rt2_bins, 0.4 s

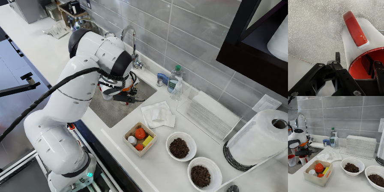R 492 253 99, 23 25 -94, -61 79 6, 43. Camera 76 -370 1047, 41 45 -79, 74 -68 0

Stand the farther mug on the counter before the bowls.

0 128 128 128 128 129 127 255
